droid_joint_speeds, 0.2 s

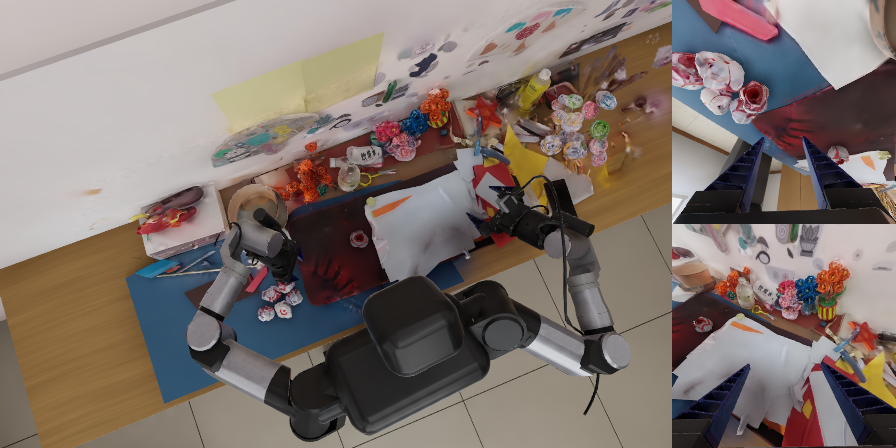R joints 54 -47 -45 -125 -110 46 -145, 246 -426 170, 76 29 -59, 38 -93 3, 103. L joints -68 55 -63 -91 99 85 -10, 308 138 82, -30 -16 -94, 75 -64 -13, 58. Camera 165 83 1488, 15 -8 -99, -44 -90 0

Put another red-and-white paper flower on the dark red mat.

[0.00, 0.00, 0.00, 0.00, 0.00, 0.00, 0.00, 0.00, 0.03, 0.35, -0.11, -0.31, -0.24, 0.11, 0.30, 0.45]
